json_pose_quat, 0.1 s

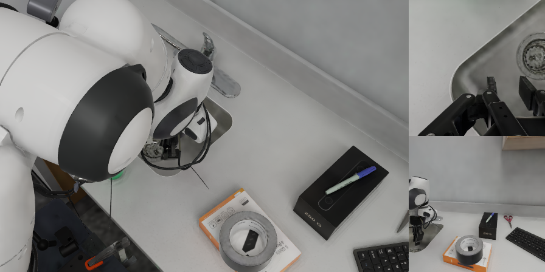R 457 177 19, -14 21 -97, 63 77 7, 30. Camera 119 -275 897, 41 38 -83, 68 -73 0
{"arm": {"position": [0.457, 0.177, 0.019], "rotation": [0.103, -0.330, -0.935, -0.076], "gripper": 0.030}}

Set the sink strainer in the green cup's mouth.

{"arm": {"position": [0.457, 0.177, 0.016], "rotation": [0.107, -0.327, -0.936, -0.076]}}
